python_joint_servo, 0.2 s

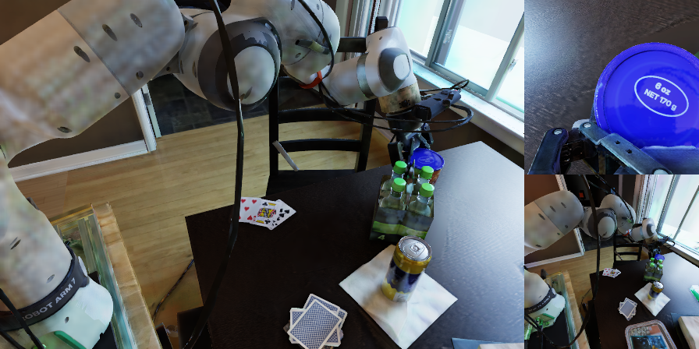R joints 5 69 -3 -52 -32 120 -78, 797 -61 84, 8 -50 -86, -99 -17 1, 84. Camera 149 -400 623, 38 66 -65, 85 -53 -3
arm.servo_j([0.092, 1.205, -0.060, -0.904, -0.552, 2.095, -1.365])
arm.gripper.move(0.084)

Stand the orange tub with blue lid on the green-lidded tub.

arm.servo_j([0.093, 1.205, -0.058, -0.903, -0.546, 2.094, -1.366])
arm.gripper.move(0.070)
